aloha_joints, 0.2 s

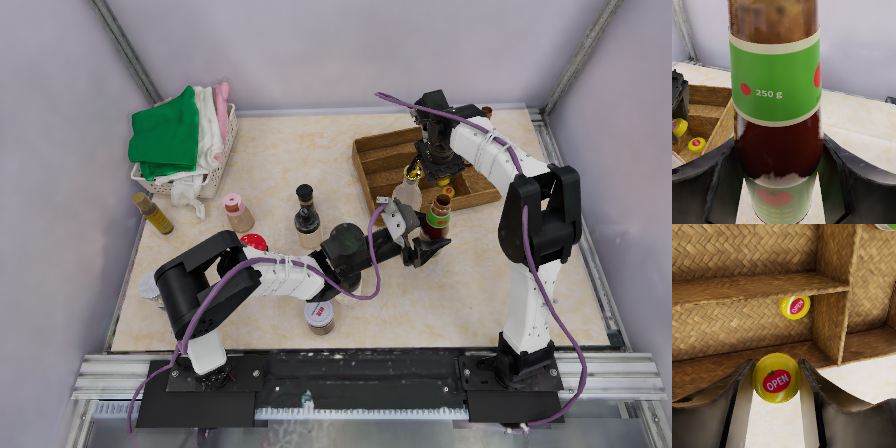R joints 18 119 103 -55 17 2, 439 -211 101, 36 -17 -92, 19 -95 25, 32. L joints -60 104 47 66 10 -1, 235 -152 216, 34 -93 16, -94 -34 0, 52. Camera -110 22 860, 49 3 -87, 0 -100 -4
[-1.053, 1.818, 0.826, 1.156, 0.173, -0.020, 0.59, 0.320, 2.086, 1.801, -0.957, 0.289, 0.031, 0.36]

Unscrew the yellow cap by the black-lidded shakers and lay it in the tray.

[-1.054, 1.822, 0.828, 1.143, 0.172, -0.018, 0.41, 0.320, 2.100, 1.813, -0.984, 0.277, 0.035, 0.18]
